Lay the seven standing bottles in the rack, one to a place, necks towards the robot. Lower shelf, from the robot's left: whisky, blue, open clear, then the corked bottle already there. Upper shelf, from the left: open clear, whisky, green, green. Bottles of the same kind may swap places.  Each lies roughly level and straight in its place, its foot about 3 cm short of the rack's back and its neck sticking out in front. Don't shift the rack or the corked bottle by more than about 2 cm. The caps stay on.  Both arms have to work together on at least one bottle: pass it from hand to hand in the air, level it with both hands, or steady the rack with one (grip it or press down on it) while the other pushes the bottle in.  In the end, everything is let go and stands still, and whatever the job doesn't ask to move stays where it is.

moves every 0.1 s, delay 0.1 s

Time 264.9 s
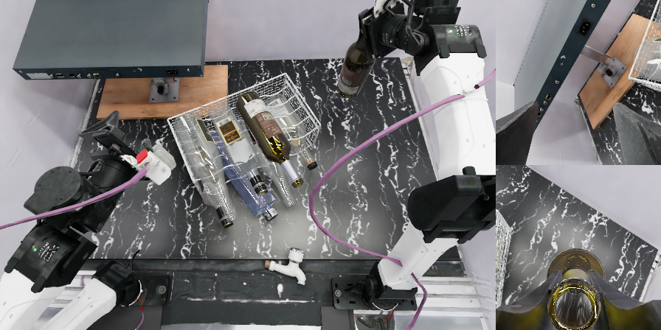C565 R567621385466550579582475551029 L447618322531510595548584476077

R489440481537480485490
R488433481541479485490
R488428483544478485490
R491428492540483488490
R491431491540483488490
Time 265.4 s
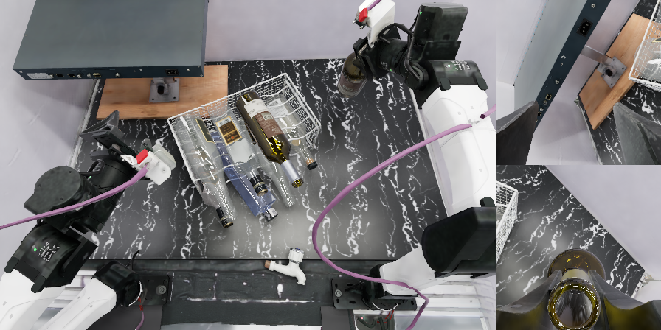C565 R563621374453542578564456563029 L447618322531510595548584476077

R489436488541483487490
R488443480542481485490
R486443475543480484490
R485439474546479484490
R484436474549478484490
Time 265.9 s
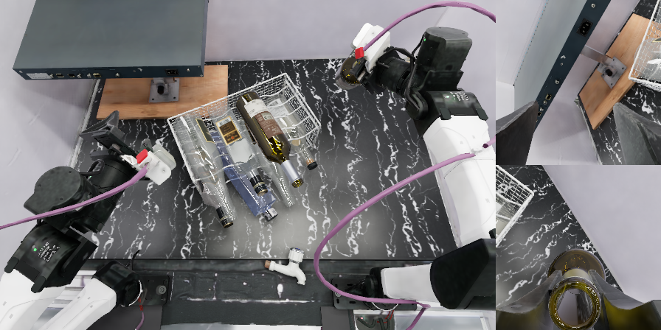C565 R560622367444534575549440564029 L447618322531510595548584476077

R484437473550478484490
R483439471550478484490
R482443469550478484490
R482446467551478484490
R482449464551478484490
